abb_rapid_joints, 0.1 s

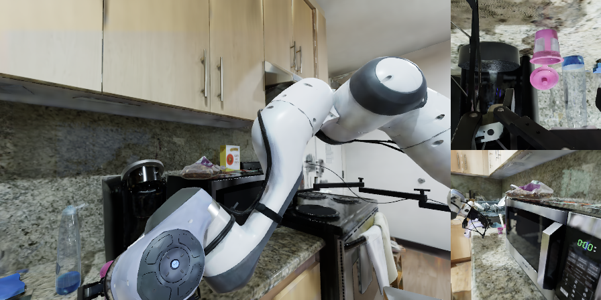R joints 5 37 29 -101 -105 125 125, 732 264 97, 82 -33 -47, 38 92 1, 88. Camera 309 520 373, 48 -88 4, -88 -48 -2
MoveAbsJ [5.3,36.7,28.5,-100.6,-104.8,125.4,125.4], vmax, fine, tool0;
g_MoveTo 87.6;

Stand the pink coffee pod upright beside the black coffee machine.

Stop;
